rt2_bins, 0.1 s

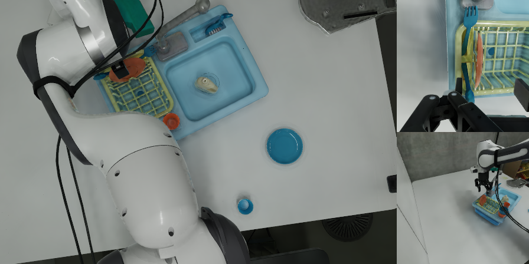R 726 111 191, -18 -4 -98, -94 -30 18, 67. Camera 459 -38 1154, 7 -1 -100, -17 -99 0

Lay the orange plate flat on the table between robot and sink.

0 128 128 128 128 128 128 57
